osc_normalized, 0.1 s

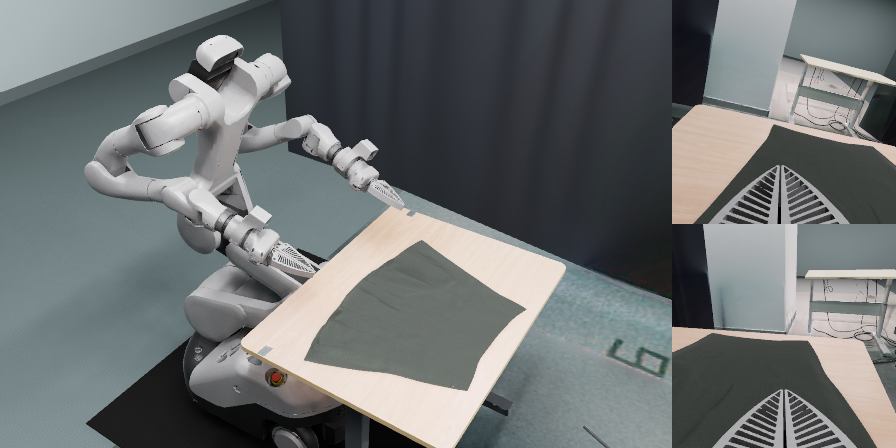R 244 -200 159, 93 13 -35, 14 -99 -2, 0. L 306 183 172, 93 -15 -33, -7 -97 25, 0. Base. Camera 998 -1315 1227, -43 71 -56, 86 52 0

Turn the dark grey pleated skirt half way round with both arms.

[0.025, 0.046, -0.011, 0.001, -0.001, 0.031, 1.00, 0.068, -0.070, -0.012, 0.010, -0.007, -0.044, 1.00, 0.000, 0.000, 0.000]
